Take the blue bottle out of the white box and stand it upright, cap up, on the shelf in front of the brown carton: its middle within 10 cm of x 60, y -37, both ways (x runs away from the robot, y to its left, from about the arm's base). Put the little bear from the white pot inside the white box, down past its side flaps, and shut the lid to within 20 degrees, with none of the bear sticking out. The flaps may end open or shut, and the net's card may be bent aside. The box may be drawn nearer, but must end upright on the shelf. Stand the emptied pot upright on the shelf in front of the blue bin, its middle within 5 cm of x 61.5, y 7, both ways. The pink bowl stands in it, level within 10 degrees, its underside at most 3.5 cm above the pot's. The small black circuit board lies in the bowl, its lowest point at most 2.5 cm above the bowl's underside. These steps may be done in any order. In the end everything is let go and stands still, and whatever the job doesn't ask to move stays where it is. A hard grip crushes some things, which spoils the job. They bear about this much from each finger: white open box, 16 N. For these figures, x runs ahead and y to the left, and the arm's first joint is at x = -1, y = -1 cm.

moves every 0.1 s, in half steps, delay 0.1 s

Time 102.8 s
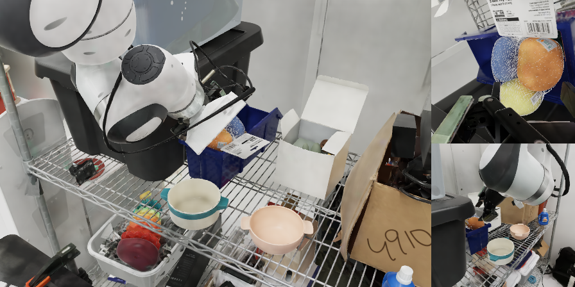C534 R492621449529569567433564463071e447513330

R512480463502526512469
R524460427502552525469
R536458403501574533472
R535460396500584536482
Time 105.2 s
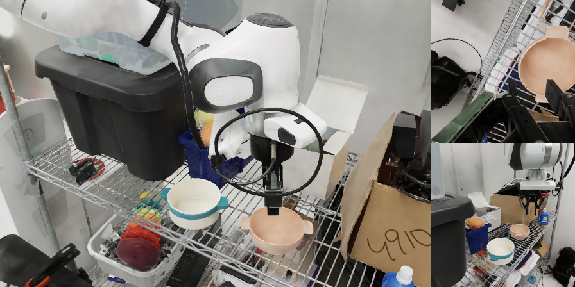C534 R522633385505600499510500599040e413520352

R522608524502522511500
R512580538502506502500e533558524
R504548547e516542517
R505518554505494497500
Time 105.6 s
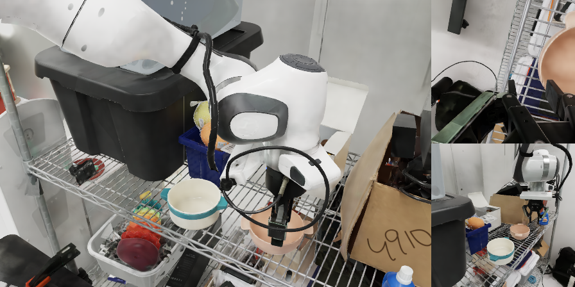C534 R525647380497600498527503596040e422528355

R507500554505492495500
R510496550507492495500
R509498546505492495500
R506502537505494497500
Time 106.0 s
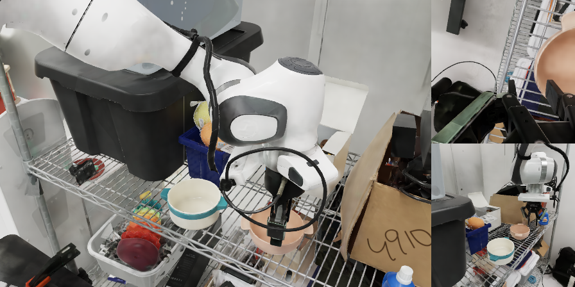C534 R525648382497600498527503596040e422529355

R504506523503496496500
R505508509
R504508501
R500504498
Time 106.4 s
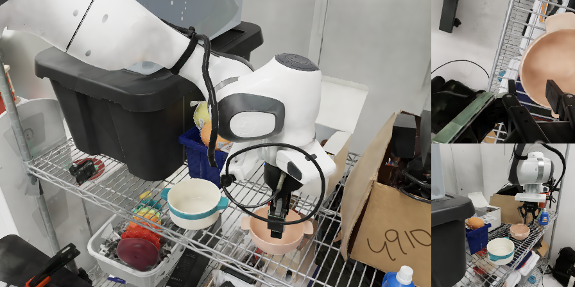C534 R526648387499600500526501597040e422530356

hold
hold
R498496500
R498496500
R498496500
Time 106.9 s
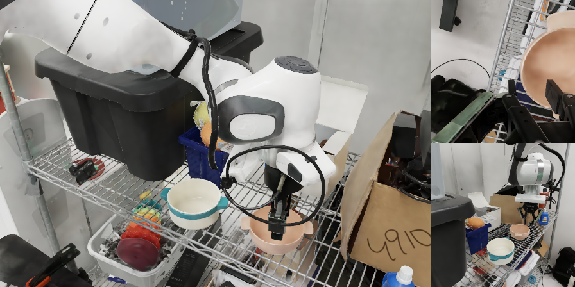C534 R526649387499600499525501597040e422531356

R498496498
R498496498
R498496498
R498496500
R496496499
R496498499
R496498499
R496498497
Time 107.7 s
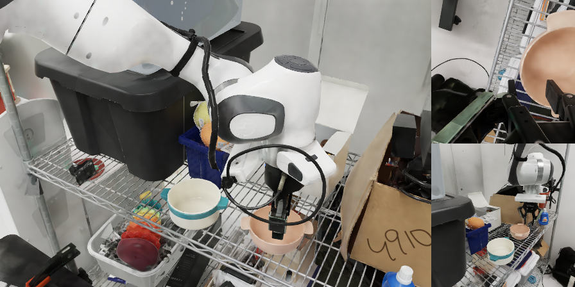C534 R526648387500600499525501597040e422531357

R496498497
R496498497
R496500497
R496500497
R492530499
R490558498
R492574499
R500576498
R511570496
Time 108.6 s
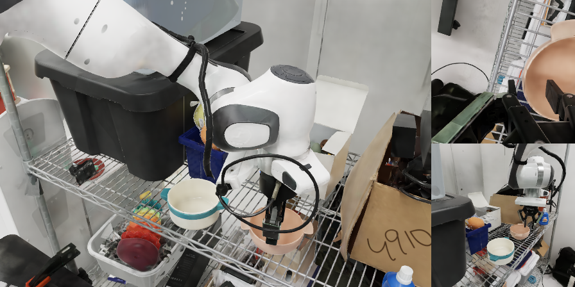C534 R523653387498600501525500597040e422532357

R517550497
R520532501
R519520505500498498460
R519514507500498498460
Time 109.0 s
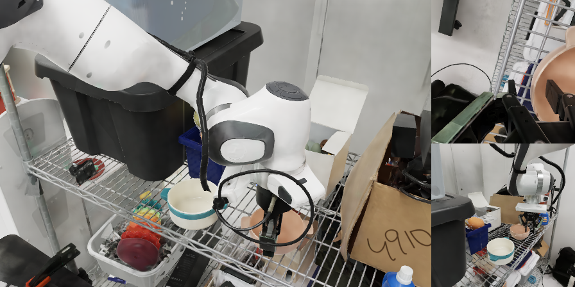C534 R522659385498600499525501597040e422535358

R519514509500498498463
R519514509500498498472
R517514507500498500482
R514512502500500500491
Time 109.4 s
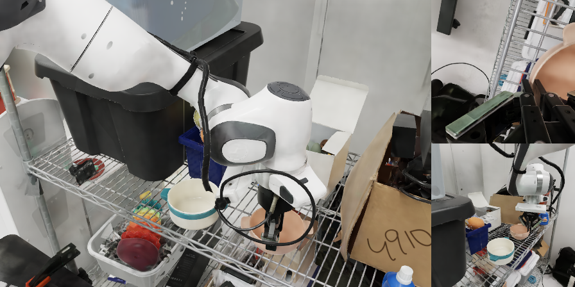C534 R523659386499600500525500597009e423536358

R506512499
R500512498
R496512497
R495512495
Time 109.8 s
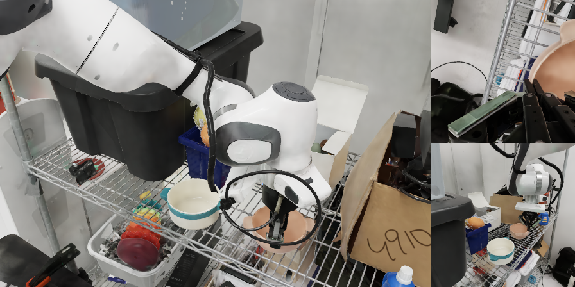C534 R525659387499600501525499597004e425536358

R495512495
R495512495
R495512495
R481484491
R468456487
R433434491500500500496
R398416493e416398470
R374416500504500501496e407386461
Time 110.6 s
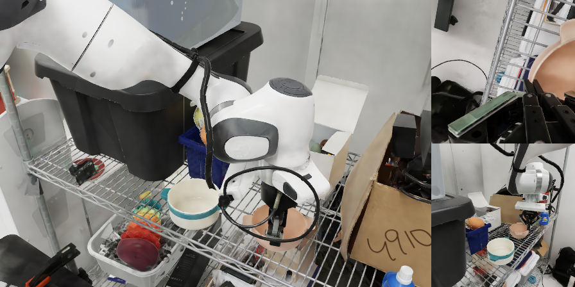C534 R524657387500600501524499597004e422534358

R366422501
R369430495506506503496
R375442496503506505496
R381450499503506505496
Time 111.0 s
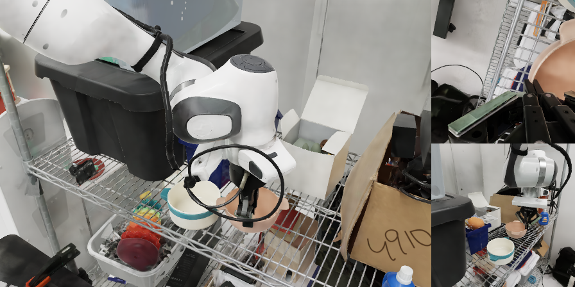C534 R509648392502600503522496598003e410524355

R390456502501506504496
R396464514500506502496
R401472524500508502496
R406476527500508502497e459456465
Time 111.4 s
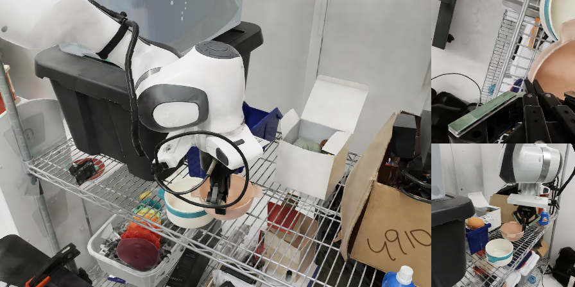C534 R495644397501600505522494597003e402518351

R429480513498506502496e473462469
R440484508498506502496
R448486508499506504496
R452488508499506504496
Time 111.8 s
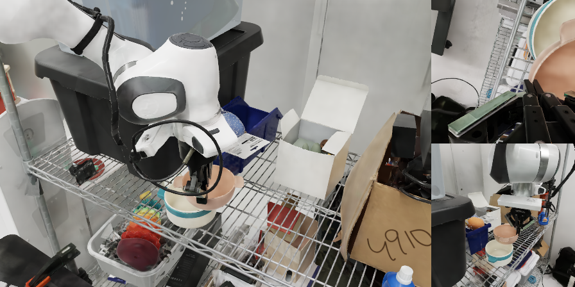C534 R487643402502600505522494597003e396516350

R454488507497506504496
R458486507498506502497
R463486506498506502496
R466486507
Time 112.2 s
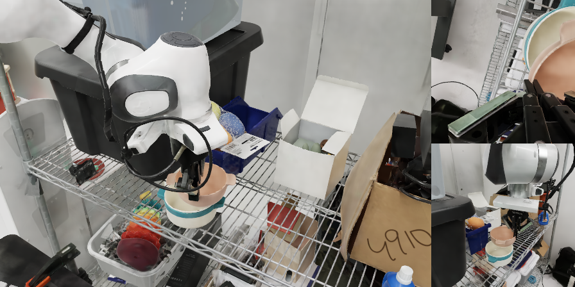C534 R482643405501600505522495597003e395516349

R469486505
R471486503
R471488503
R476488500
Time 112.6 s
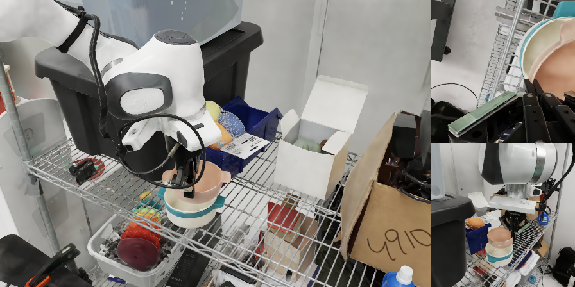C534 R480643407501600505522494597003e393516349

R480488497
R483486493
R485486492
R485488492
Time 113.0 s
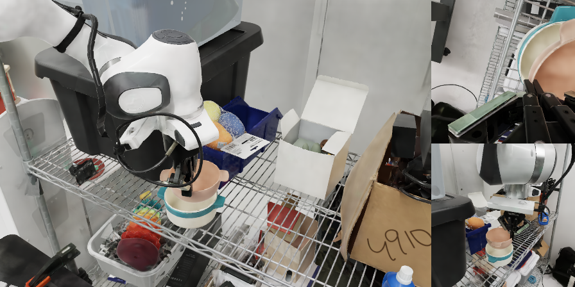C534 R479643408501600506522494597003e393516349

R485488492
R487490492
R491492490
R496496489
